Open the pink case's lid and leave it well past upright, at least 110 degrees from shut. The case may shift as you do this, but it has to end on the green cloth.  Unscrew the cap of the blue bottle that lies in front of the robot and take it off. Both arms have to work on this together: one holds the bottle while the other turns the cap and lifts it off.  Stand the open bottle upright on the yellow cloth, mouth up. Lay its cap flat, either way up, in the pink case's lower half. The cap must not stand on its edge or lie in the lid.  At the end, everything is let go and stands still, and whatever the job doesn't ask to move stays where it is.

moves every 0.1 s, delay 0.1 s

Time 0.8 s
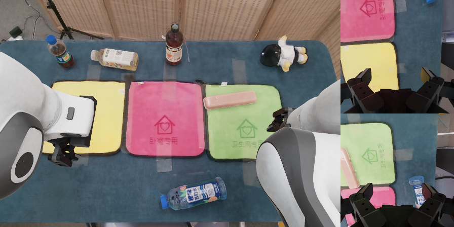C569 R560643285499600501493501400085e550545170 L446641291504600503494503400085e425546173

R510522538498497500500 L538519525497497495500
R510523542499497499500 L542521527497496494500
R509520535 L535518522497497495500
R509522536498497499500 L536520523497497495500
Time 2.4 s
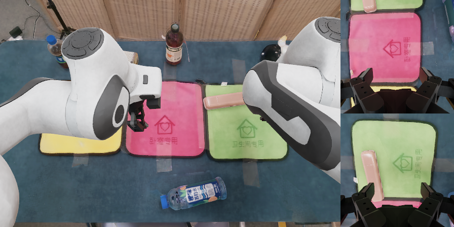C569 R567665323499600500502500400080e555548217 L483659315521598503500504400079e433544213

R509530535499496500500 L539525523498496494500
R510533538500496500500 L542526525498496493500
R508528532500497500500 L535523520498497494500
R509532531500496500495 L537525521498497493500
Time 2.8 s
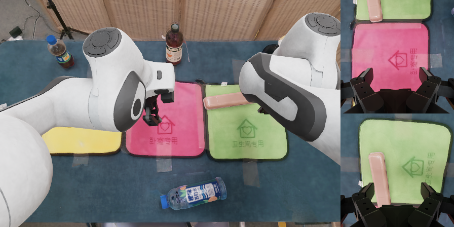C569 R568672331500600500505500400080e556552227 L492664320526597504502504400079e437547222

R508534531499496500495 L538526522498496493500
R509537533500495500495 L542528524498496492500
R507532528500496500500 L535524520499497493500
R507537525500495500500 L536526521499497493500
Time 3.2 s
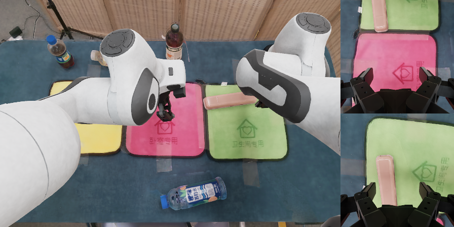C569 R570680339500600500509500400075e557558236 L501670326531595504505503400079e440550231

R506541521500495500500 L537528521499497492500
R505545520500494500500 L541530523499497491500
R504537517500495500500 L534526519499499492500
R503526513500496500500 L535529519499499491495
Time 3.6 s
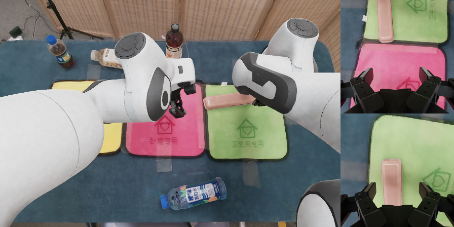C569 R571690344500600500513500401075e557564244 L510676330537593505509502400079e443555239

R503514509 L536531520500498490495
R502506507 L538532521500497490500
R502503505 L532529518500498491500
R502503504 L528528516499498491500
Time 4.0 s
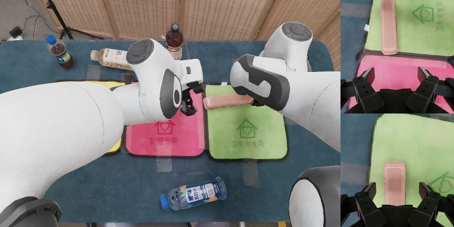C569 R571694346501600500515500401075e558567247 L520683334544590506511502401074e446561247

R502504502 L523526514499498491500
R502504502 L520523512500498491500
R502504502 L517520511500498492500
R501504502 L515518509500498493500
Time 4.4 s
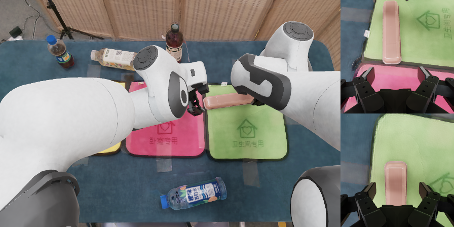C569 R572694346500600500516500401075e558567247 L526689337549587507513501401074e448567253

R500503501 L514515508500498494500
L513513508500499494500
L512512507500499494500
L511512507500499494500
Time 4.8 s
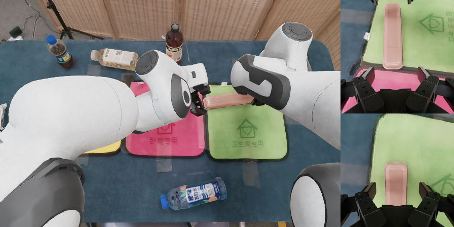C569 R572695346500600500516500401075e559568248 L529692338553585508515500401074e448571256

L510512507500499495500
L509511506500499496500
L507509505500499496500
L506507504500499497500
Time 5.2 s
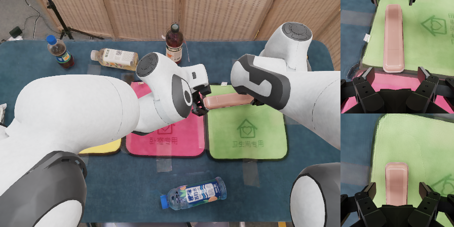C569 R572695347500600500516500401075e559568248 L530694339555583509515500401074e448573258

L505505503500500497500
L504505503
L504505503
L503505503
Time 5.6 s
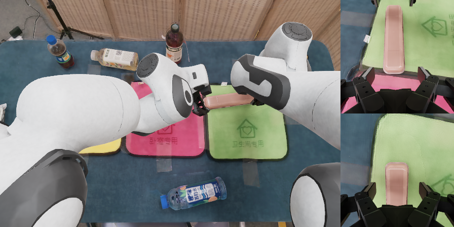C569 R572695347500600500516500401075e559568248 L531694339556583509515500401074e447573259

L502504503
L501503502
hold
hold
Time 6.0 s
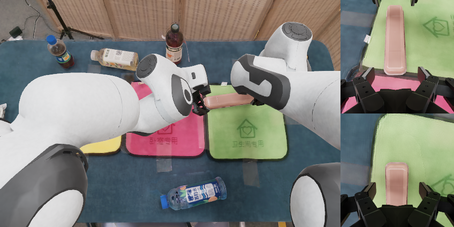C569 R572695347500600500516500401075e559568248 L532696340557582509515500401074e447575261

L500498499
L500498499
L499499498
L499499498
L499499498
L499499498
L499499498
L499499498
L499499498
L499499498
L499499498
L499499498
L499499498
L499499499
L499499499
R501505500500500500494 L506505502
R501510501500500500494 L512511504500499500500
R501511502500500500495 L514512505
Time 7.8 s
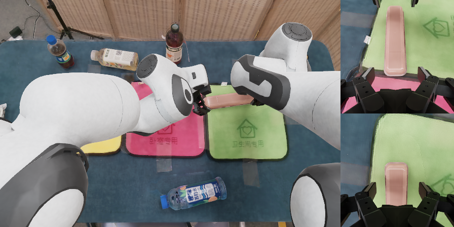C569 R572696346500600500516500401071e559568248 L532696340557582509515500401074e447575261

R501514503 L517517508500499500493
R501515504 L517520510499498500493
R501516505 L516522513499498500494
R502517506 L515521514
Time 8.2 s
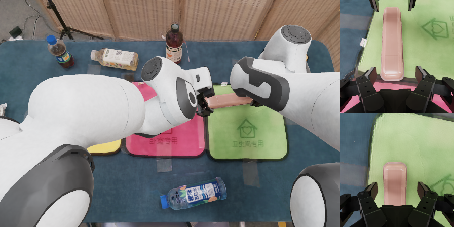C569 R572697346500600500516500401069e559568248 L535698339557582508514500401067e449577261

R502517506 L514520514499497500500
R502515506 L512516513499497500500
R501513506500500500489 L511516512499497500495
R501513507500500500489 L511515512499498500495
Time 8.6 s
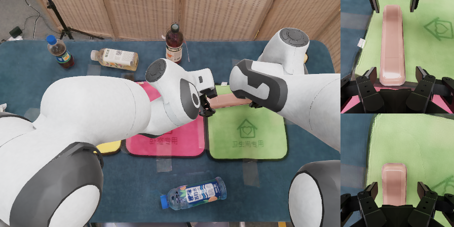C569 R572699345500600500516500401068e559569249 L538701340557582508515500401067e451580263

R501512507500500500491 L511516512499498500495
R501512507 L509515511
R501511507 L508513511
R501510507 L506512510
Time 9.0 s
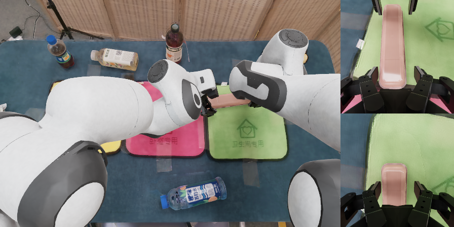C569 R572700345500600500516500401058e559570249 L539702340557581508515500401062e452581263

R501510507 L506510510
R501509507 L506509510
R501509507 L506509510
R501506507 L505509509
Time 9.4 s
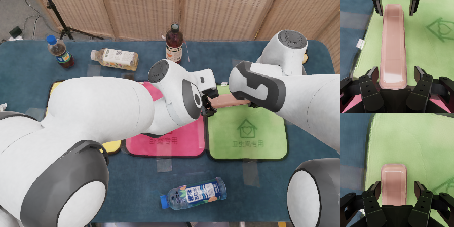C569 R572701345500600500516500401058e559570250 L539703341557581509516499401062e452582264

R501503506 L504508506
R501500504 L502505504
R501499501 L500501502
R500498499 L499498500
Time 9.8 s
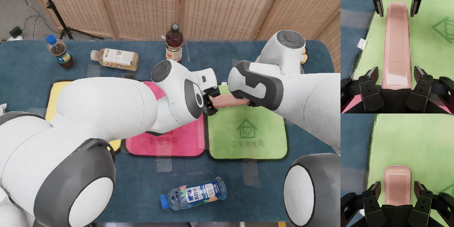C569 R572703347500600500516500401058e559572252 L541706343557582509517499401062e453585265

R500498498 L498498499
R500498497 L498499498
R500498497 L498499498
R499498497 L498499498
R499498497 L498499498
R499498497 L498499498
R499498498 L498499498
R499498498 L498499498
R499498498 L498499498
R499498499 L498499498
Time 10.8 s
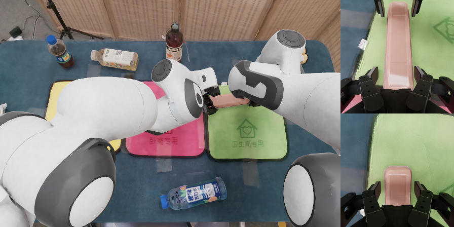C569 R572703347500600500516500401058e559572252 L541705343557582509517499401062e453585265

R500498499 L498499498
R500498499 L499499498
R500498499 L499499498
L499499498
L499499498
L499499498
R499501498500500500460 L499499498500500500460
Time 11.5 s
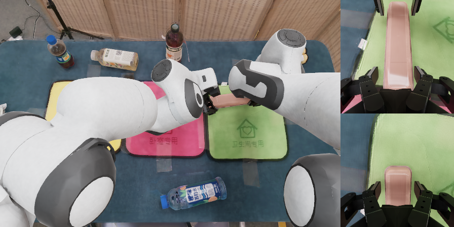C569 R572702347500600500516500401058e559572251 L541706343557582509517499401062e453585265

R500501498500500500460 L499499498500500500460
R500501498500500500460 L499499498500500500460
R500501499500500500460 L499501497500500500460
R500501500500500500460 L500501499500500500460
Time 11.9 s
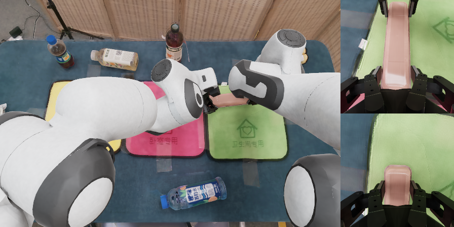C569 R572702347500600500516500401042e559572251 L540705343557582509517499401050e453585265

R500501500500500500460 L500501499500500500460
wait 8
R500499499508500502490
R500498498516500503490
R500496497523500504490
